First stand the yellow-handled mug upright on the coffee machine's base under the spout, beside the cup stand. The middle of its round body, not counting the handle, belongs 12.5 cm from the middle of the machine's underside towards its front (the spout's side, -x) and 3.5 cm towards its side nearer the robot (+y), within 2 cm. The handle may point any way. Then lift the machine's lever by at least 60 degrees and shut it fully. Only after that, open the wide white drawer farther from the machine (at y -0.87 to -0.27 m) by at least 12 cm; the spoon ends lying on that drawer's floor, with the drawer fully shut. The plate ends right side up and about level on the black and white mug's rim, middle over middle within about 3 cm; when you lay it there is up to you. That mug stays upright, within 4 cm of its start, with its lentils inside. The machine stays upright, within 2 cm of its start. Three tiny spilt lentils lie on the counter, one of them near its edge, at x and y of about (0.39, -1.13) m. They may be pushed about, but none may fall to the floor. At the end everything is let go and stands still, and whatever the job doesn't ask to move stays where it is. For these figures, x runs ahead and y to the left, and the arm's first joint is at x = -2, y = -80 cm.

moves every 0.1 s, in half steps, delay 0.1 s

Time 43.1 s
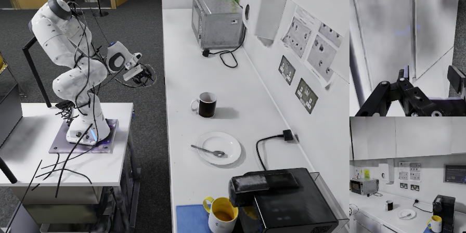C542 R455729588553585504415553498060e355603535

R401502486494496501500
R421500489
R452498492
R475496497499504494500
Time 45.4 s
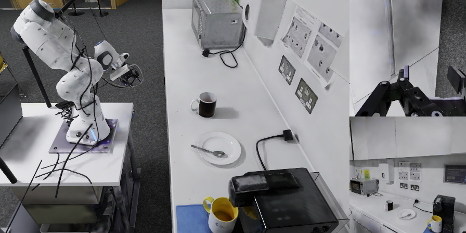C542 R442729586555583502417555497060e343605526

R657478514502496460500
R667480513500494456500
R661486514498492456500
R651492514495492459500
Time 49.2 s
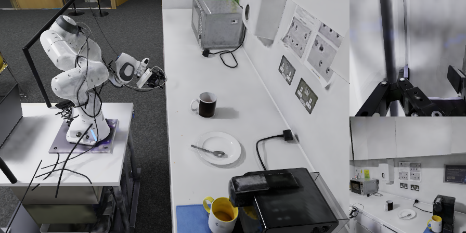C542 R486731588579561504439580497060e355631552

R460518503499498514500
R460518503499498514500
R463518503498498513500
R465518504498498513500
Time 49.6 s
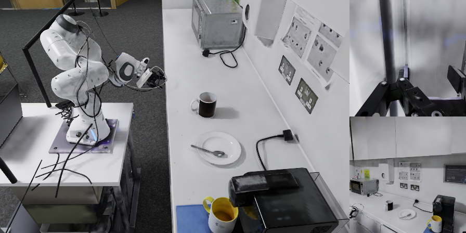C542 R486731588579562504439579497060e355629552

R465518504499498512500
R465518504499498512500
R465518504499500512500
R465518504499500512500
R465518504499500512500
R465518504499500512500
R465518504499500512500
R465518504499500512500
R460522503499500512500
R458524504499500512500
R450524503498500516500
R442526502497498520500
R432524502497498528500
R420524501497498535500
R413522500497500545500
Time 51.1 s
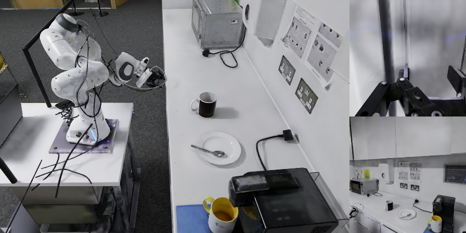C542 R484731588577564504436577497060e356626551

R406520500496500549500
R404516499496500552500
R402514498495498554500
R407512498494498548500
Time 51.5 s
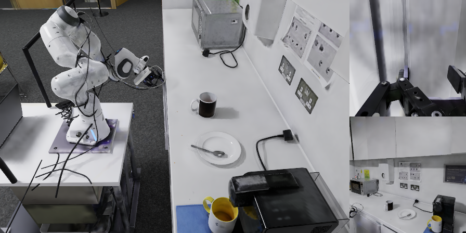C542 R478730588567574504426567498060e361614548

R411510496495498541500
R425510497495496531500
R439510495495496524500
R449512495494496518500
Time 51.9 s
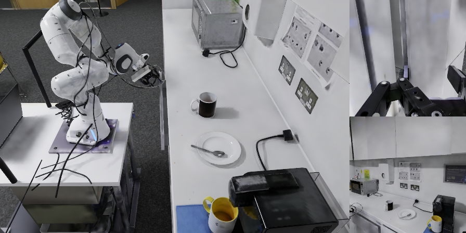C542 R472730588558581504419558498060e366605544

R456512495495496514500
R459512495493496512500
R462512494493496512500
R462512494493496512500
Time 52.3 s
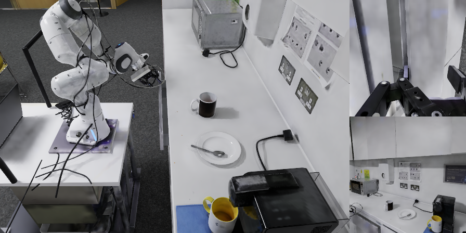C542 R472730588557582504418557498060e366604543

R462512494493496512500
R462512494493496512500
R462512494493496512500
R462512494494498511500
R462512494494498511500
R462512494494498511500
R462512494494498511500
R450512493494498511500
R438512494494498511500
R417512491494498511500
R400512491496498512500
R383512491496500512500
R374512492497500510500
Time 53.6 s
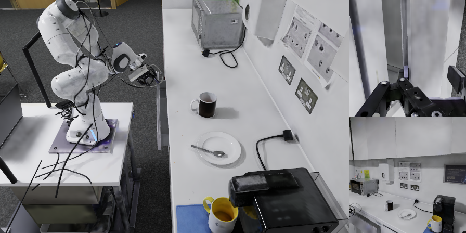C542 R466730588557582504418557495060e362603540

R370512491497502510500
R370512491498502509500
R377512491498502509500
R386512490497502508500
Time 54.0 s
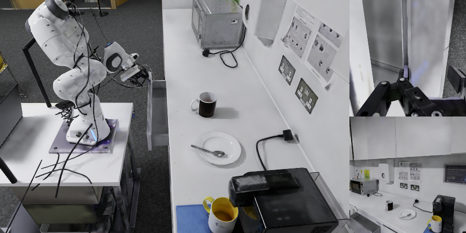C542 R451730587555583505417555495060e352603533

R398512490497502508500
R410512491496504505500
R424512491496504505500
R436512493496504505500
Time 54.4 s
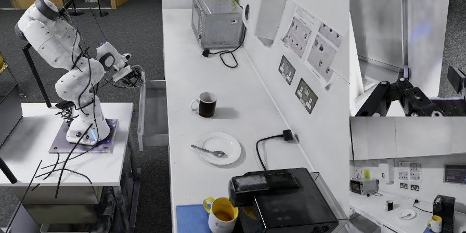C542 R441730587555584505417555495060e346603526

R450512493496504505500
R462512494498504506500
R469512495498504506500
R472512494498504506500
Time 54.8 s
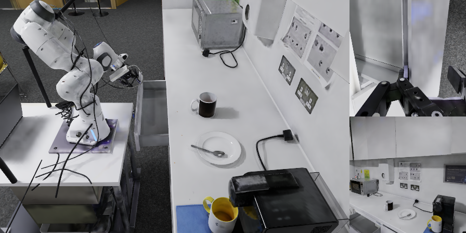C542 R439730587555583505417555494060e343604523

R472512494498504506500
R472512494498504506500
R472512494498504506500
R472512494498504506500
R472512494498504506500
R472512494498504506500
R472512494498504506500
R472512494498504506500
R472512494498504506500
R482494497498504506500
R494476498498504506500
R496448495497506508500
R500422490498506509500
R517408463501516513528
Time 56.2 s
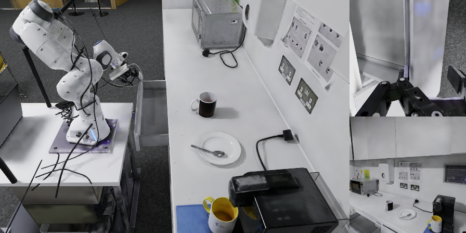C542 R439725589554584505416555497060e342602520

R530406440501524518528
R552404402504538528526
R569404377507548535517
R576404360509554542507
